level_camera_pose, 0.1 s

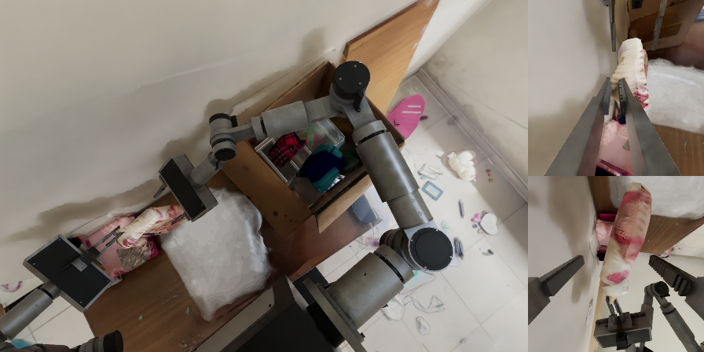R -284 773 42, -64 68 -36, 57 10 -81, 85. L -386 718 -23, 35 68 64, 67 29 -68, 9. Camera 1114, 0 98 17, 100 0 0
R429693261436568464557510419085 L403679244535568564567529432009

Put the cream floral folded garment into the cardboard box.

R428695260436568464557510419075 L403679244535568564567529432000
